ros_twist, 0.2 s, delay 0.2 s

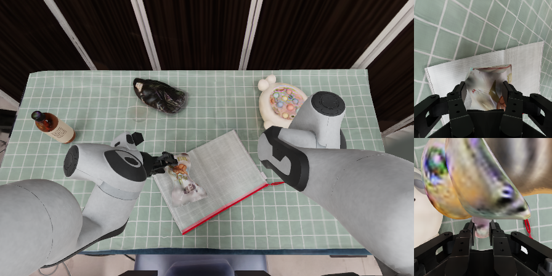R 496 -327 84, -1 -7 -100, -99 12 1, 19. L 444 79 82, 17 -49 -85, 32 -79 52, 50. Camera 251 -48 872, 35 0 -94, 0 -100 0

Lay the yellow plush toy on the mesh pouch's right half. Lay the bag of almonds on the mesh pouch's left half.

right_twist: {linear: {x: -0.039, y: 0.227, z: -0.008}, angular: {x: 0.00, y: 0.00, z: 0.00}}
right_gripper: {position: 0.000}
left_twist: {linear: {x: 0.003, y: -0.001, z: -0.015}, angular: {x: -0.02, y: -0.01, z: 0.00}}
left_gripper: {position: 0.011}
